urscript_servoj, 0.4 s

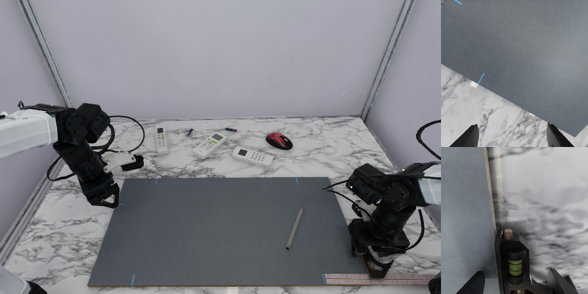R joints 29 74 32 -48 0 32, 147 -318 24, 0 0 -100, -6 -100 0, 58. L joints -15 87 66 -62 7 43, 270 301 122, 9 -15 -99, -86 -51 0, 61. Camera -186 36 656, 76 -2 -65, -3 -100 -1
servoj([0.5073, 1.2870, 0.5510, -0.8407, -0.0081, 0.5520]) # right
rq_move(100) # right
servoj([-0.2694, 1.5232, 1.1450, -1.0762, 0.1218, 0.7483]) # left
rq_move(92) # left

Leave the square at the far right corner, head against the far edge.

servoj([0.5109, 1.2842, 0.5511, -0.8370, -0.0028, 0.5537]) # right
rq_move(213) # right
rq_move(88) # left
